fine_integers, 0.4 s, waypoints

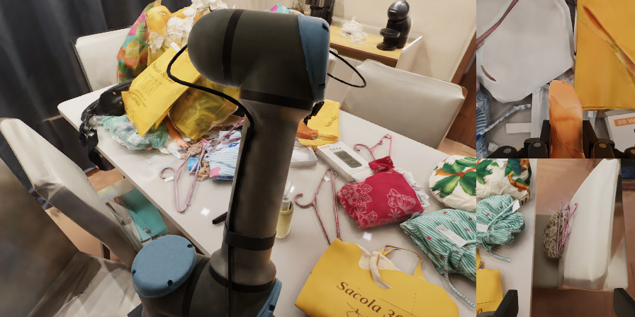R 369 -352 419, 47 2 -88, 1 -100 -2, 88. L 666 469 123, 0 0 -100, 82 -58 0, 31. Camera -119 -4 707, 55 54 -64, 70 -71 1
36944,-35201,41903,-30282,-124,-7590,8759,66643,46899,12320,-27867,-14449,22,3082

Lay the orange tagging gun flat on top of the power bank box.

36944,-35201,41907,-30281,-124,-7591,8760,74675,32434,8114,-28916,-12190,-1,0
